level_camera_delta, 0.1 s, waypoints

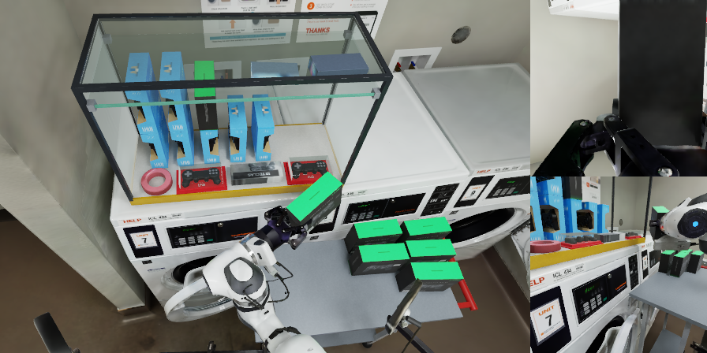R 173 882 494, 77 1 63, -63 6 77, 60. Camera 1028, 5 81 58, 100 -7 0

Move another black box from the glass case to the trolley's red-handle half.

R508476485511501498460
